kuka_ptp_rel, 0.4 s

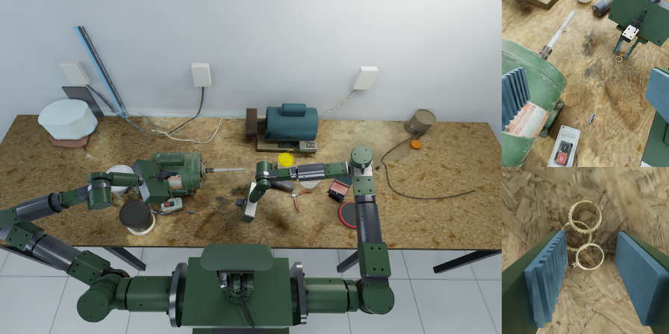R joints 9 88 -16 -92 96 59 10, 373 -9 15, 4 25 -97, 98 -19 -1, 34. L joints -34 29 3 -133 -111 54 -14, 381 233 258, 33 -63 -70, -88 -47 0, 86. Camera -105 -18 1169, 52 -2 -85, 1 -100 2

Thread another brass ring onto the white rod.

R: PTP_REL {A1 0.05, A2 -0.01, A3 0.04, A4 -0.11, A5 0.01, A6 0.04, A7 -0.06}
R: GRIP(0.0)
